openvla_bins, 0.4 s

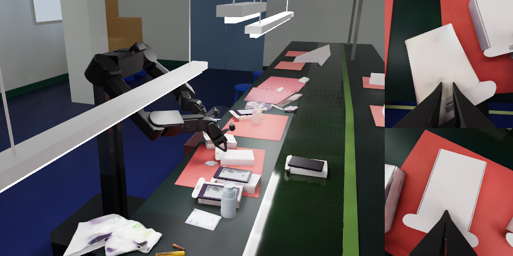R 167 112 1909, 49 77 41, 22 35 -91, 0. L 97 25 2094, 45 88 14, -32 31 -90, 20. Camera 821, 0 -94 -34

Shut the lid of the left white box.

128 124 132 128 123 125 0 126 145 133 128 128 128 50
